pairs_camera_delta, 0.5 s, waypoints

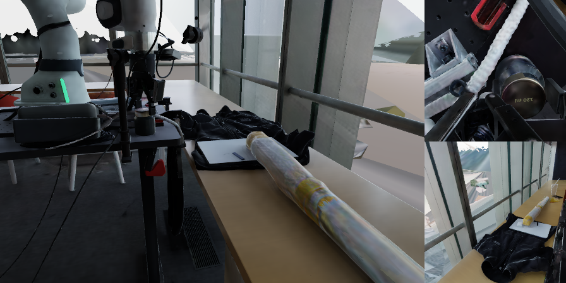R -198 -92 829, -1 95 33, 83 19 -52, 52. Camera 357, 1 -95 -32

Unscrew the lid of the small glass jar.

position x=-1 y=+0 z=-4 rotation rx=-0.3 ry=+24.6 rz=+8.3 grip=+5
